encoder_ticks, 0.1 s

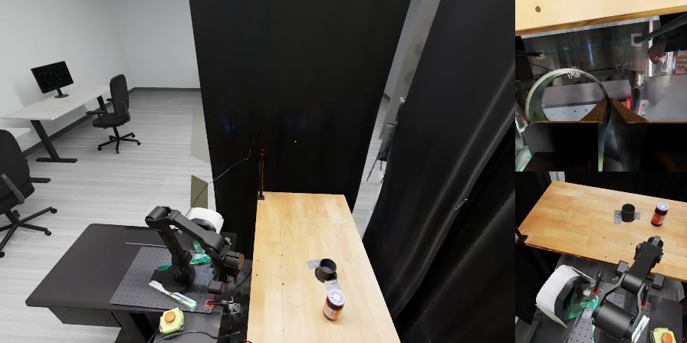R joints -11 76 45 -56 0 -8, 207 -40 88, 6 -1 -100, -6 -100 0, 2. Camera 426 -616 1076, -10 82 -56, 99 12 0
1919,2908,2565,1409,2043,1956,2

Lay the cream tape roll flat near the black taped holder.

1921,2917,2599,1383,2043,1960,0
